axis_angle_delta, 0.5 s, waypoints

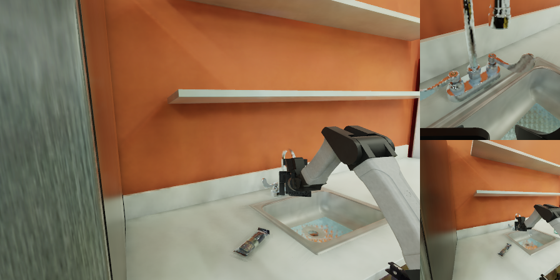R 568 -207 55, 74 -58 -35, -62 -79 1, 71. Camera -107 444 431, 92 -36 -13, -37 -93 -4

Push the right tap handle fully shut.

position: 0.3 -7.0 1.9; rotation: -0.09 -0.27 0.96 8.3; gripper: 7.2
